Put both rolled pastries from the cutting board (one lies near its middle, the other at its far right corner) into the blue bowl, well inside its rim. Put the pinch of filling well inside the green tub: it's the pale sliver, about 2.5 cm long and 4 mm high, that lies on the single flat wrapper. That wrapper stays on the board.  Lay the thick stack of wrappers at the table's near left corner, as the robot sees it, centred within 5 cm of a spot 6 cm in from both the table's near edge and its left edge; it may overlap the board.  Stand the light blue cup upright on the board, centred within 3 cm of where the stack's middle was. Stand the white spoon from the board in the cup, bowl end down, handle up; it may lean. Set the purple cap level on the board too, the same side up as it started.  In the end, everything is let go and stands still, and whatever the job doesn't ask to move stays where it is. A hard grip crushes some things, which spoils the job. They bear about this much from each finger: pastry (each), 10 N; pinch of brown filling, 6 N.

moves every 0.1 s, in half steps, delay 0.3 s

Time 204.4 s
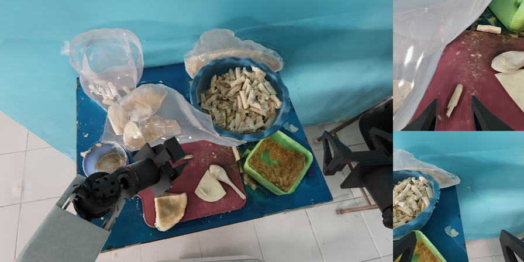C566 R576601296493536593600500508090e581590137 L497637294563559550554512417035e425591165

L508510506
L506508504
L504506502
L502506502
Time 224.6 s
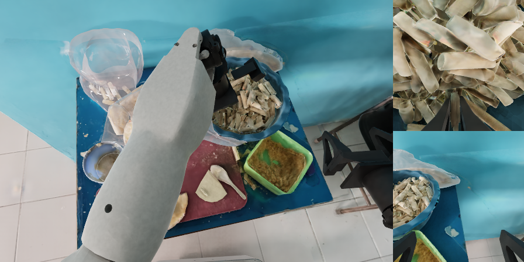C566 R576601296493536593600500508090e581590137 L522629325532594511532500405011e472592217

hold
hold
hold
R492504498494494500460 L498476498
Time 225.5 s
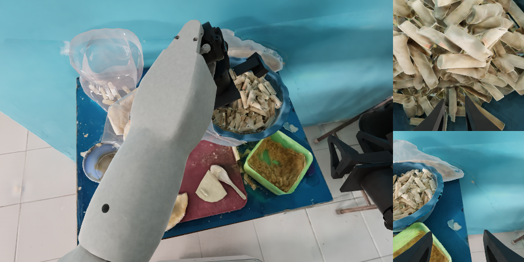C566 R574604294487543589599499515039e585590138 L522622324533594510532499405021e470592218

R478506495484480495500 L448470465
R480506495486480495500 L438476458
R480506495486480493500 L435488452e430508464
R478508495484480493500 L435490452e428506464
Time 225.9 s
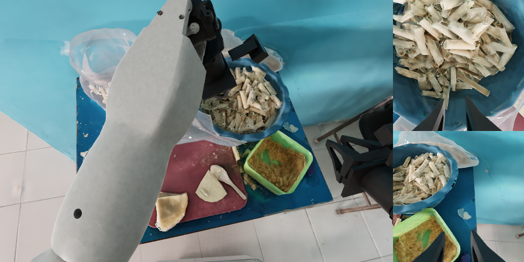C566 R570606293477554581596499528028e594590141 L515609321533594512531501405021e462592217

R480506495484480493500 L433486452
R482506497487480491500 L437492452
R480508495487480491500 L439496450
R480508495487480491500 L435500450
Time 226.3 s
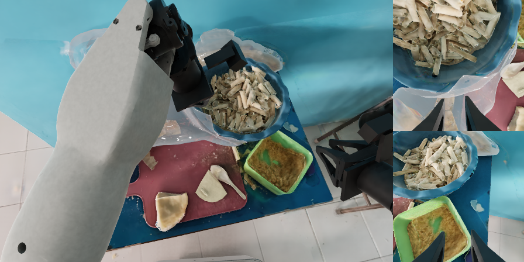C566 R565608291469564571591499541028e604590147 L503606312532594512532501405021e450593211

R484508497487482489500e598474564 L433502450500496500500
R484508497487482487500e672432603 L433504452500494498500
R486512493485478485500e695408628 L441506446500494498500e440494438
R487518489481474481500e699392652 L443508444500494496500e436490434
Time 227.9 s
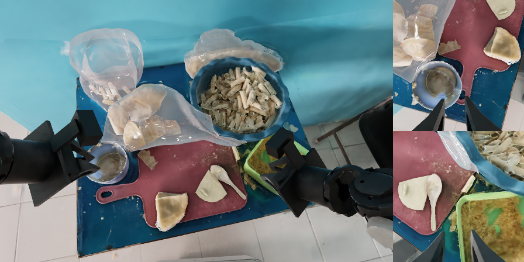C566 R536623277462585536569500572028e646571196 L457606277539589523549501413021e420588162

R451518487e477516517 L468518462498494498500
R451524477500500504500e483510521 L490518469498498496500e498488462
R459522488502502502500 L485510477500498496500e496488468
R465516508506506502500 L475506480502496498500
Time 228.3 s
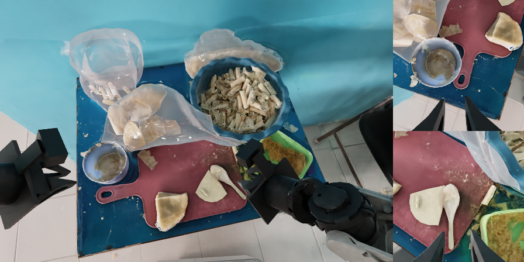C566 R525627275461583540571500570028e641576199 L448608270539588526553501415021e419586152

R456516491e475514517 L479510481
R467510490e489502523 L491508485
R474508492502500502500 L498504492
R485502511506504502500
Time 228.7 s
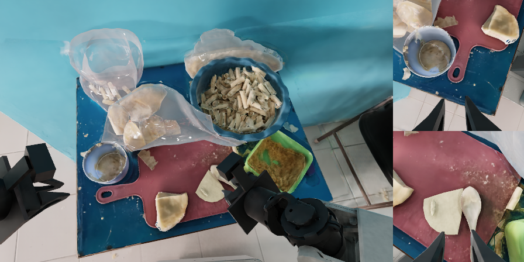C566 R519632273461582541572500569028e637578201 L444609267541587527554501416021e419585147

R486508503e493500520
R484508497e496496526 Le490494497
R484504499 Le488492497
R488502505
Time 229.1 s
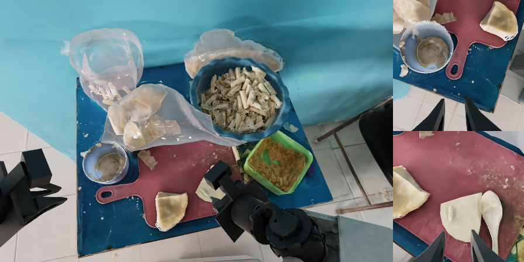C566 R515634271460581542573500569028e635579204 L444609266541587527554501416021e419584145

R486506499
R486504497e497496520
R492502500e501494518
R500498506
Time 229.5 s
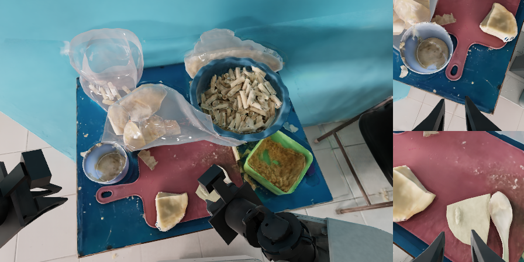C566 R512636270460582541572501569028e634579206 L444609266542587528554501416021e419584145

R503494514
hold
hold
hold
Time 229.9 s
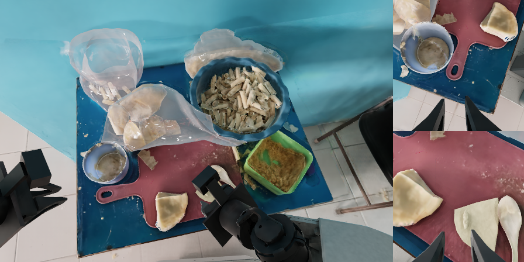C566 R510635270459581541572501570028e633579208 L444609266541587528554501416021e419584145

R500506504
R498510506
R498510508
R495508510
R493508510e499492524
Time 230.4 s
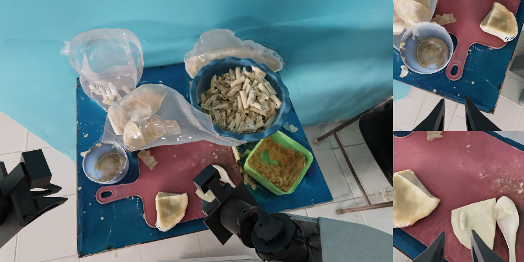C566 R511637271460582542572500569028e633579209 L444609266541587528554501416021e419584145

R492508508e500492526
R495506512
R497504518
R497508510
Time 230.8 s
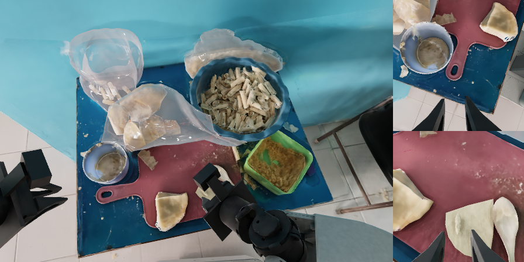C566 R510640270459582541571501570028e633579210 L444609266541587528554501416021e419584145

R494508508502502502500
R491508510e497496518
R494510506e499494522
R495506510
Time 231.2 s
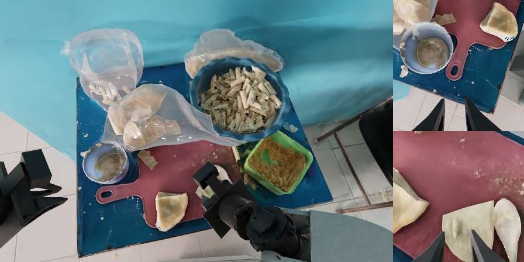C566 R511641274460581543573500568028e632578213 L444609266541587528554501416021e419584145

R497506512
R498508506
R500500500
R500500500
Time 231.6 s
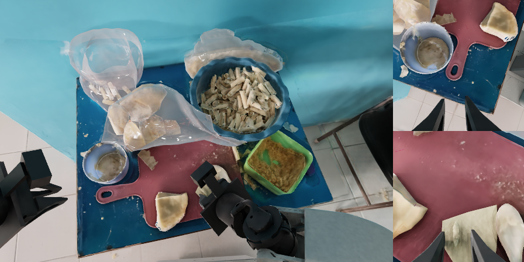C566 R510643274460581543573500569028e632578215 L444609266541587528554501416021e419584145

hold
hold
R500500498500500500481
R500500498500500500481
R500500500500500500492
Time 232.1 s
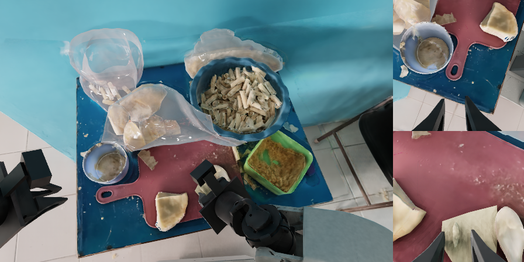C566 R509643275460580543573500568028e631578215 L444609266541587528554501416021e419584145

hold
hold
hold
R504480496
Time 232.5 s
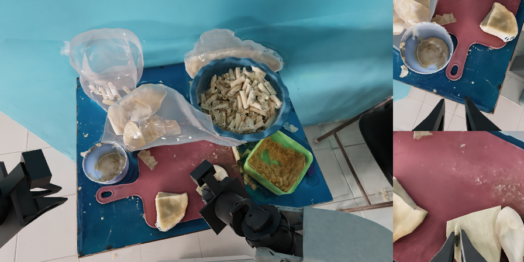C566 R509643275459580543573500569007e632578215 L444609266541587528554501416021e419584145

R507462490
R509448489
R515448487e526480504
R513472491e520484505
R508488500
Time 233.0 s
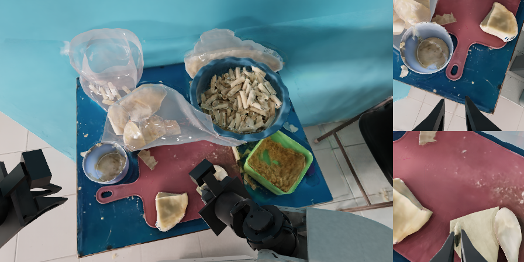C566 R509636274459580543573500569007e633577215 L444609266541587528554501416021e419584145

R502496504
hold
hold
hold
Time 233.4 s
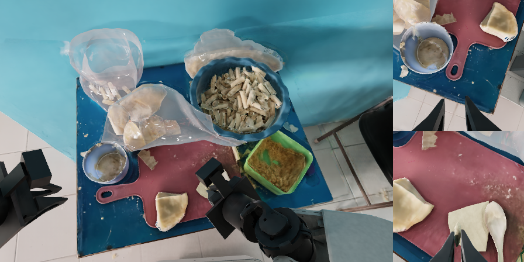C566 R511633273459580544573500568007e636575215 L444609266541587528554501416021e419584145

R512478499498500498500
R524458495494500496500
R540432494492500496500
R566420506492504492500
R573440516493504490500
R571462520494502492500e551442519
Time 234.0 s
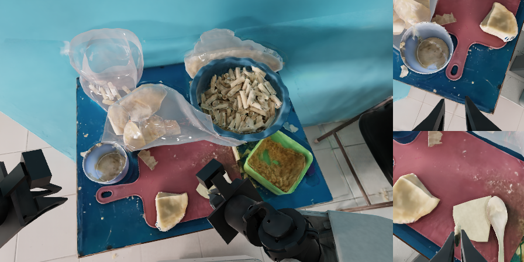C566 R514626271461583539573502569007e639572216 L444609266541587528554501416021e419584145

R565476524494502492500e549438525
R568490538494502492500
R565504550496502494500
R561516546496502494500
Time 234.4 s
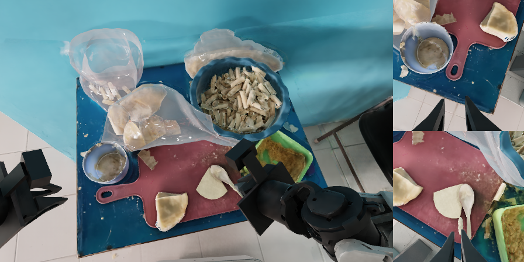C566 R528618273467588534574502567007e647564217 L444609266541587528554501416021e419584145

R557530544e525456520
R548538543e521460523
R549538555
R545538557
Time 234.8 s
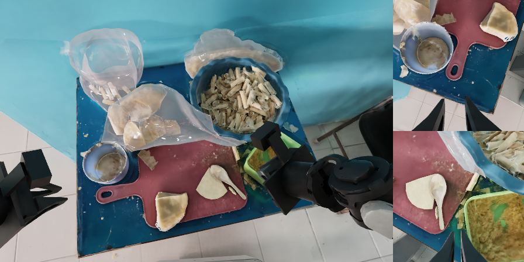C566 R538620281470590532575501566007e652556220 L444609266541587528554501416021e419584145

R532540542
R522536529e501488516
R519532521e501486518
R513514523
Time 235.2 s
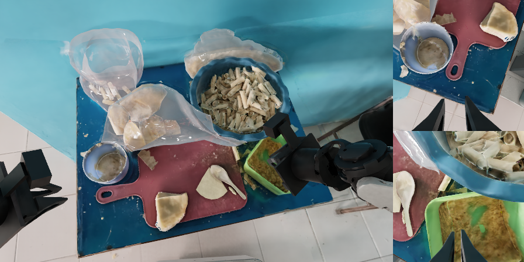C566 R547628291471590534575500566007e655551223 L444609266541587528554501416021e419584145

R507508524
R503514512
R504516504
R500514504e497494512
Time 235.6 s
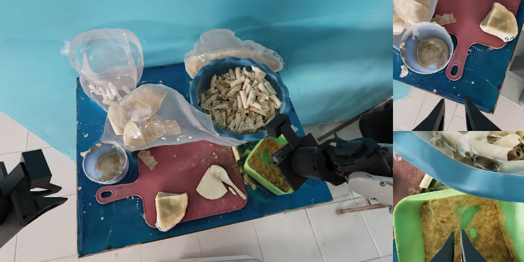C566 R549634293471590533575500566007e655550225 L444609266541587528554501416021e419584145

R498514502e497494516
R498512506
R497506514
R497504510
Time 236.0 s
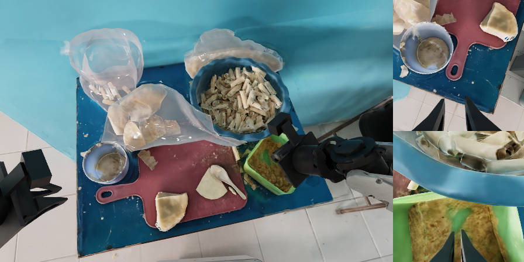C566 R551638292472591532575499566007e654550225 L444609266541587528554501416021e419584145

R496502502
hold
hold
hold
